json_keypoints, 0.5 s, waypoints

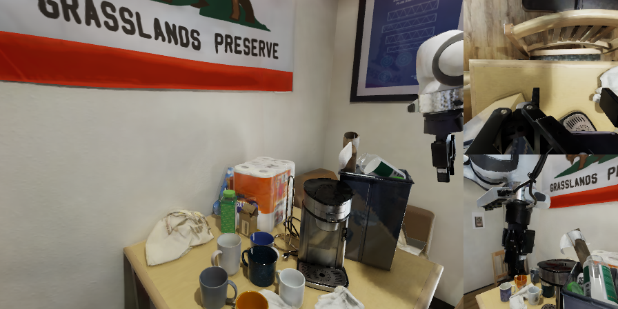R 382 -190 417, -19 -6 -98, -2 100 -5, 63. Camera 299 584 600, 76 -61 -22, -63 -78 0
{"arm": {"points": [404.5, -183.2, 534.6, 383.2, -231.5, 419.1, 381.3, -148.3, 414.7]}}

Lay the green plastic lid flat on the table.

{"arm": {"points": [412.5, -319.6, 562.4, 440.1, -308.8, 444.4, 460.4, -277.1, 458.9]}}
